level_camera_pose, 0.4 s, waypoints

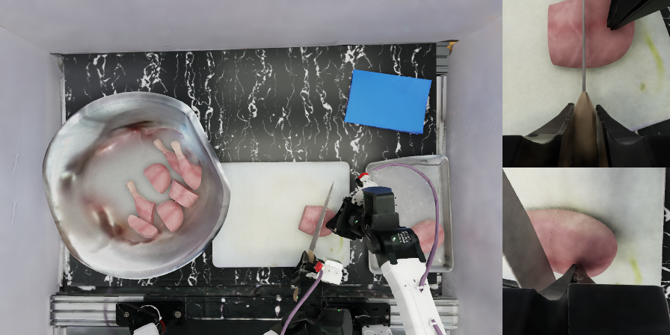R 216 796 -170, -30 95 8, 90 31 -30, 0. L 152 777 -258, 23 64 73, 95 2 -31, 20. Camera 852, -1 100 -2, 100 1 0
R554699207470595508590531470000 L538694185523564573595502469020

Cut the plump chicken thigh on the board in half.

R554701207472596508591529469000 L539700188523565573595501469000
